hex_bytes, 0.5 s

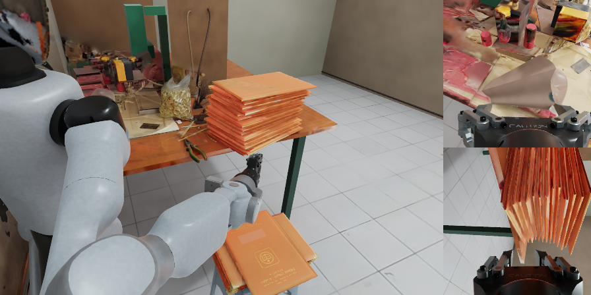R 129 495 726, 35 20 92, 6 -98 18, 37. L -696 322 1120, 42 82 40, 72 -3 -69, 101. Camera 590, 1 52 85, 100 -1 0

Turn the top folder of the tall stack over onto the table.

8D1D22A978C890B7D69F5800800800800800800000
